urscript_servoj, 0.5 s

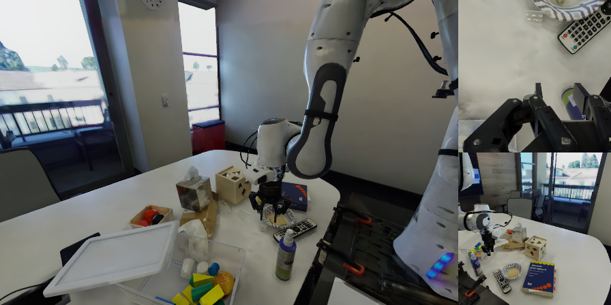R joints -3 23 6 -151 -23 172 -87, 395 56 150, -1 -1 -100, -93 -37 2, 43. Camera 171 536 603, 59 -72 -37, -78 -63 -2
servoj([-0.0503, 0.3968, 0.1007, -2.6378, -0.4075, 3.0015, -1.5223])
rq_move(131)

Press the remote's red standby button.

servoj([-0.0995, 0.5077, 0.0050, -2.6310, -0.4846, 3.1314, -1.6091])
rq_move(132)
